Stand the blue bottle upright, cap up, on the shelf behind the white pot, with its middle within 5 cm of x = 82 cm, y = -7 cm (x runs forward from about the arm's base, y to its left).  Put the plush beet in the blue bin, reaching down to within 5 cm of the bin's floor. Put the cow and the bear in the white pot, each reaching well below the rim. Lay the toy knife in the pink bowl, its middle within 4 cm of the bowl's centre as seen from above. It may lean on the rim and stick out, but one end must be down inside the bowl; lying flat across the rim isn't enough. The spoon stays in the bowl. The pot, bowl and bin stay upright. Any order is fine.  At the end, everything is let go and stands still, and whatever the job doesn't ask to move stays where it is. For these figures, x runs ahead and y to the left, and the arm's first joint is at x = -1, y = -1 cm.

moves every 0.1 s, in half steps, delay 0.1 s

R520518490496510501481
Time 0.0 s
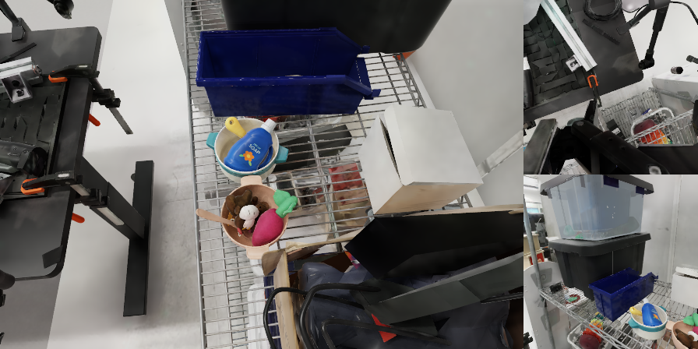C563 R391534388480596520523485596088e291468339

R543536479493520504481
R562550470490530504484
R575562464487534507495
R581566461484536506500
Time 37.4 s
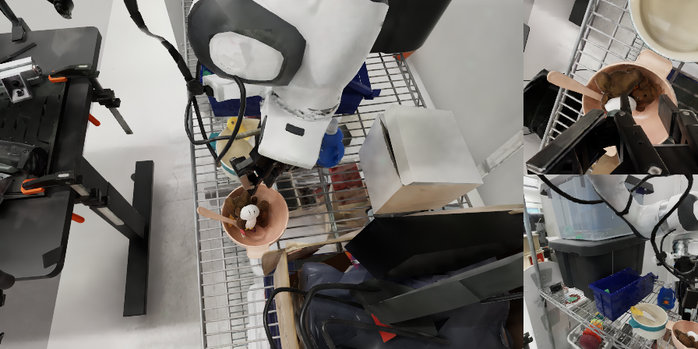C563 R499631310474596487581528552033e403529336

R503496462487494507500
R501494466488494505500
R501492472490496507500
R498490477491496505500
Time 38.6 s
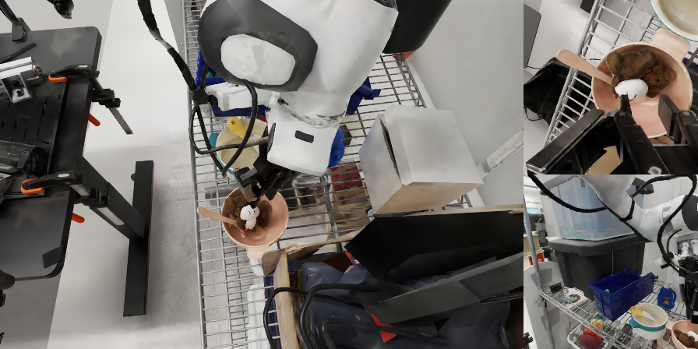C563 R499631304472594481578534553033e404534335

hold
hold
hold
R489516497500500500521
R482530492500500500521
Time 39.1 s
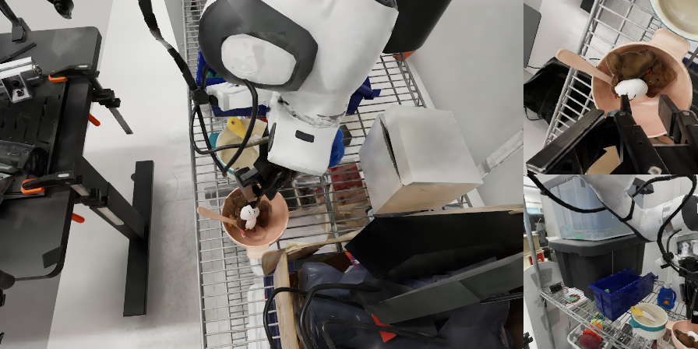C563 R499631304472594481578534553034e404535335

R478538491500500500518
R479540492500500500508
R482536492
R487530495
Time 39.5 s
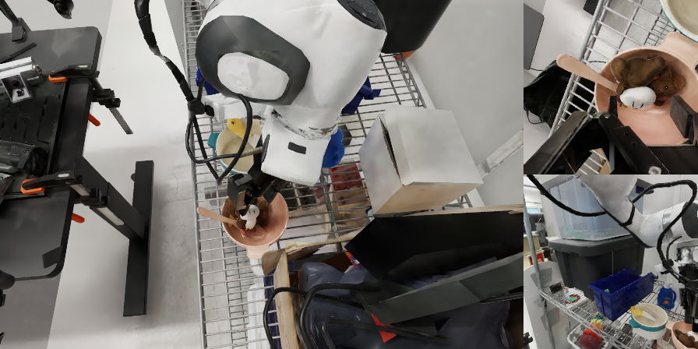C563 R496636303470594481577535552054e404535335

R490526495
R492522497
R492522497
R492520497
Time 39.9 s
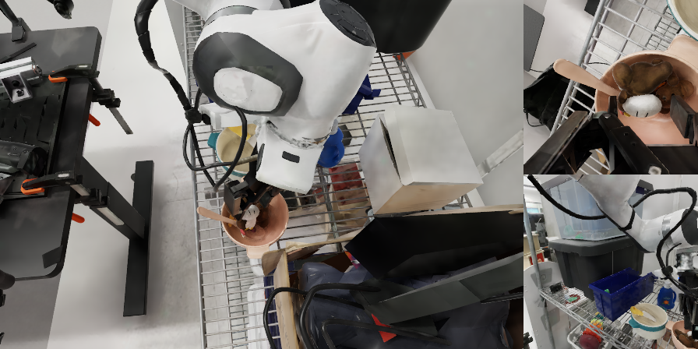C563 R494639303470593481577536553054e404535335

R492518497
R493512498
R496508498
hold
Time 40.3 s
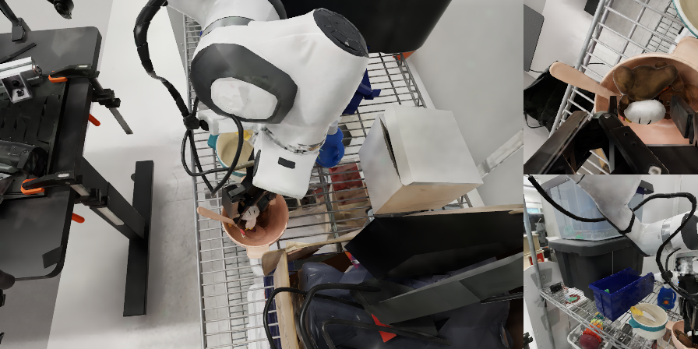C563 R493642302470593481577536553054e404535335

hold
hold
hold
R496498501
